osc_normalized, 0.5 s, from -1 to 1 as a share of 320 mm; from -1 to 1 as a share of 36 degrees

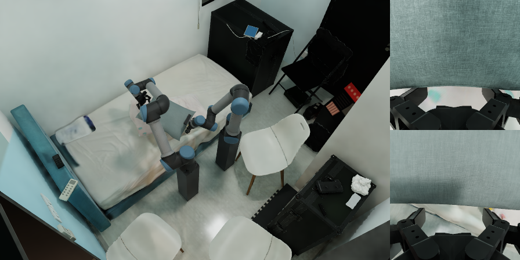R 243 36 686, 49 2 -87, 38 -90 20, 85. L 648 179 678, -55 -19 -81, -30 95 -2, 85. Camera -857 917 2775, 42 -36 -83, -65 -76 1

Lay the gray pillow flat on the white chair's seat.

[-0.283, -0.063, -0.109, -0.186, -0.138, -0.316, -1.00, -0.233, -0.321, -0.023, -0.181, -0.141, -0.321, -1.00]
